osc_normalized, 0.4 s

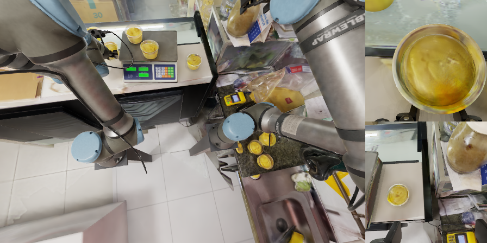R 377 -365 420, 48 -1 -88, 0 -100 1, 87. L 594 293 26, 50 -6 -86, 0 -100 7, 44. Camera -113 -3 746, 29 -12 -95, -15 -99 7

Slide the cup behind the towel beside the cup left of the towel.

[0.000, 0.000, 0.000, 0.000, 0.000, 0.000, -1.00, 0.143, 0.003, -0.001, 0.034, 0.006, -0.002, 0.00]
